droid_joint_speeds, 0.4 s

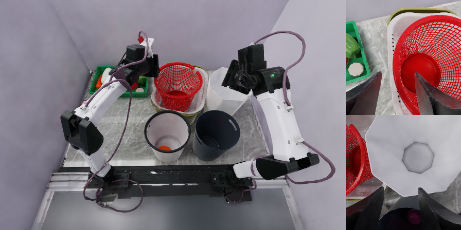R joints 14 82 106 -70 18 29, 327 -259 363, 73 -14 -67, -31 -94 -14, 55. L joints -26 103 101 -25 -2 -9, 476 83 306, 82 -35 -45, -32 -94 14, 53. Camera -124 6 864, 51 -2 -86, -1 -100 2

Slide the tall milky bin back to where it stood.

[-0.49, 0.07, -0.04, 0.13, -0.41, -0.44, 0.45, 0.00, 0.00, 0.00, 0.00, 0.00, 0.00, 0.40]
